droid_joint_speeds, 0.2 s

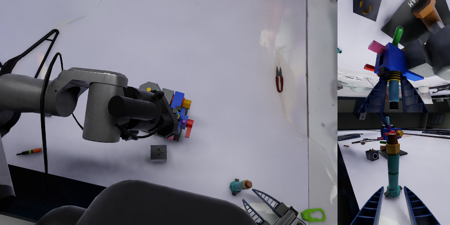R joints -18 -90 96 -100 -44 -70 -98, 196 -250 53, 57 80 -17, 81 -58 0, 39. L joints -75 60 -54 -131 69 72 -129, 359 15 166, 35 -40 -85, 76 65 1, 24. Camera 127 -17 776, 36 8 -93, 22 -98 0

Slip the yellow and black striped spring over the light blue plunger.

[-0.13, 0.03, -0.02, 0.05, 0.14, 0.09, 0.16, 0.61, 0.04, 0.02, 0.00, -0.02, -0.02, -0.05, 0.01, 0.60]
